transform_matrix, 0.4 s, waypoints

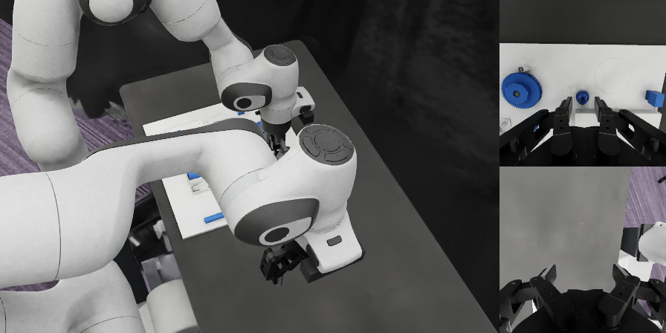R 326 -255 307, -3 -2 -100, -100 -2 3, 85. L 492 175 41, 0 -1 -100, -4 -100 1, 34. Camera 86 -585 1140, 24 54 -80, 91 -41 0
right matrix: 0.018 -0.999 -0.030 0.326 -1.000 -0.018 -0.015 -0.255 0.015 0.030 -0.999 0.307; gripper: 0.085
left matrix: 0.999 -0.039 -0.005 0.492 -0.039 -0.999 -0.010 0.175 -0.004 0.010 -1.000 0.041; gripper: 0.034

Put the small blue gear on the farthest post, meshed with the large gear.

left matrix: 0.999 -0.047 0.002 0.495 -0.047 -0.999 0.000 0.175 0.002 0.000 -1.000 0.039; gripper: 0.035
